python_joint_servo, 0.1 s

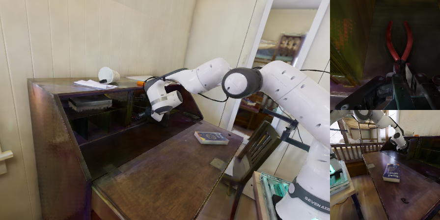R joints -13 60 1 -69 92 177 87, 835 -257 28, 76 -10 -64, -16 -99 -3, 15. Camera 349 594 448, 32 -89 -33, -91 -39 16
arm.servo_j([-0.230, 1.052, 0.022, -1.203, 1.611, 3.087, 1.516])
arm.gripper.move(0.015)

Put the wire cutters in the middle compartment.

arm.servo_j([-0.195, 1.131, -0.025, -1.105, 1.517, 3.092, 1.630])
arm.gripper.move(0.000)
